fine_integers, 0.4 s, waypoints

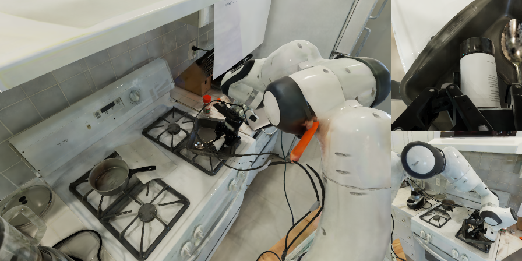R 546 -90 58, -5 60 -80, 99 -7 -12, 46. Camera 75 339 786, 59 -38 -71, -55 -83 -1
54635,-8997,5815,-19231,-17213,-5176,4562

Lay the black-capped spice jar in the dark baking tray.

55632,-9210,4989,-19065,-17357,-5274,5816
